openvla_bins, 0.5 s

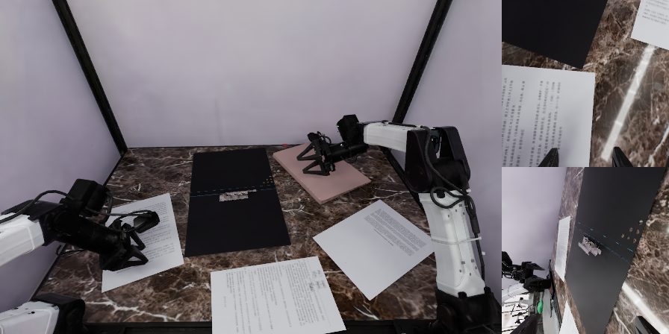R 175 -9 846, -91 33 24, 39 52 76, 77. L -273 215 638, 51 51 69, 45 52 -72, 42. Camera 657, -2 -77 -64

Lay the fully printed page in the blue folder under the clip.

127 129 128 128 128 128 208 125 135 126 131 132 138 108
